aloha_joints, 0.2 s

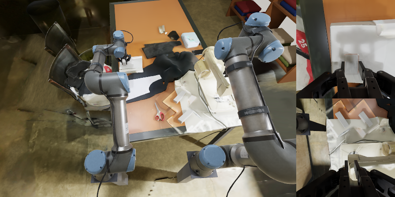R joints -87 -76 -89 -105 91 -91, 383 -416 419, 0 1 -100, 100 7 0, 15. L joints -88 -145 -48 -72 90 0, 860 211 71, 9 0 -100, 4 -100 0, 32. Camera -178 24 1074, 54 -1 -84, -4 -100 -2
[-1.528, -2.539, -0.833, -1.250, 1.576, -0.007, 0.36, -1.515, -1.324, -1.554, -1.838, 1.580, -1.595, 0.18]

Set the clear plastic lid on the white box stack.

[-1.528, -2.542, -0.833, -1.250, 1.577, -0.008, 0.18, -1.515, -1.324, -1.554, -1.838, 1.580, -1.595, 0.18]
